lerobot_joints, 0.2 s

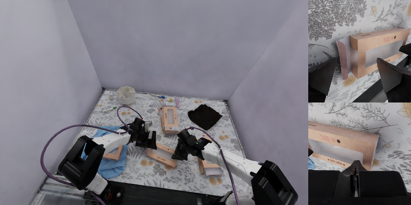R joints 41 91 53 -30 -6 59, 213 -51 48, 21 32 -92, -24 -90 -37, 0. L joints -24 92 48 -17 26 -21, 260 96 38, 22 -57 -80, -22 -82 52, 84. Camera -42 64 805, 66 4 -75, 10 -99 3
{"right_j1.pos": 41.3, "right_j2.pos": 90.8, "right_j3.pos": 52.9, "right_j4.pos": -30.0, "right_j5.pos": -6.5, "right_j6.pos": 59.4, "right_grip.pos": 0, "left_j1.pos": -24.2, "left_j2.pos": 92.4, "left_j3.pos": 47.6, "left_j4.pos": -17.4, "left_j5.pos": 25.6, "left_j6.pos": -21.2, "left_grip.pos": 90}

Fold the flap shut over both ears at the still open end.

{"right_j1.pos": 41.2, "right_j2.pos": 91.5, "right_j3.pos": 52.1, "right_j4.pos": -31.7, "right_j5.pos": -5.2, "right_j6.pos": 58.7, "right_grip.pos": 0, "left_j1.pos": -26.2, "left_j2.pos": 91.9, "left_j3.pos": 49.0, "left_j4.pos": -18.9, "left_j5.pos": 22.9, "left_j6.pos": -23.1, "left_grip.pos": 90}
